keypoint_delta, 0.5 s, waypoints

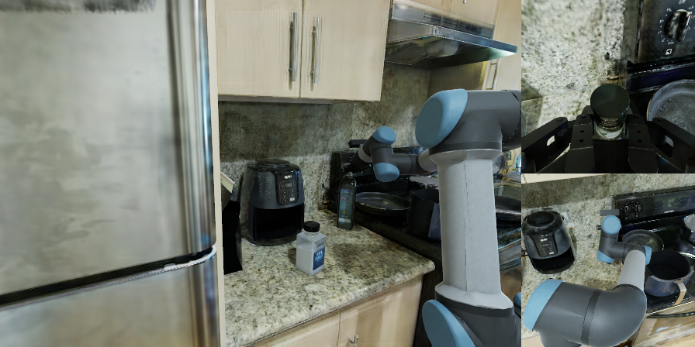R 408 250 1136, -17 65 74, 98 1 22, 28. Camera 516, 0 22 98, 100 0 0

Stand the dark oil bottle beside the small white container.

R451478320499498494443498489
